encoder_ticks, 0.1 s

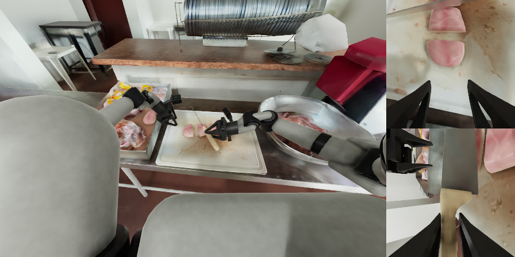R joints -27 45 -42 -102 112 44 2, 474 -6 119, 17 88 -45, 10 -47 -88, 23. L joints -32 44 -30 -94 2 24 -71, 566 154 110, 6 -56 -82, -99 -14 3, 49. Torso joints 709. Base. Camera 64 61 575, 69 0 -72, 0 -100 -1
1743,2561,1570,889,3320,2549,2066,23,1684,2549,1710,973,2075,2321,1237,49,709,0,0,2048

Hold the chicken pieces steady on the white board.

1691,2532,1570,940,3250,2627,2043,0,1674,2577,1732,973,2091,2308,1211,50,709,0,0,2048
